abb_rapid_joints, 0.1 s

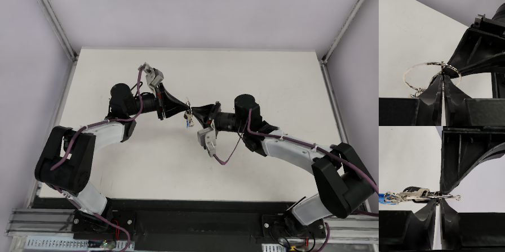R joints 35 87 45 25 -41 -81, 314 20 203, 23 95 -22, 36 13 92, 1. L joints -16 93 43 56 58 -27, 331 52 213, 26 -97 -2, -90 -25 36, 2. Camera -171 21 956, 50 1 -87, 2 -100 0
T_ROB_R: MoveAbsJ [35.5,86.8,45.2,25.5,-40.7,-80.9], vmax, fine, tool0;
T_ROB_R: g_MoveTo 1.5;
T_ROB_L: MoveAbsJ [-16.1,93.3,42.7,56.3,58.0,-27.3], vmax, fine, tool0;
T_ROB_L: g_MoveTo 1.7;

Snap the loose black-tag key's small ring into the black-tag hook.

T_ROB_R: MoveAbsJ [34.4,86.3,45.1,24.3,-41.6,-80.9], vmax, fine, tool0;
T_ROB_R: g_MoveTo 0.0;
T_ROB_L: MoveAbsJ [-16.1,93.2,42.6,56.3,57.4,-27.1], vmax, fine, tool0;
T_ROB_L: g_MoveTo 0.0;
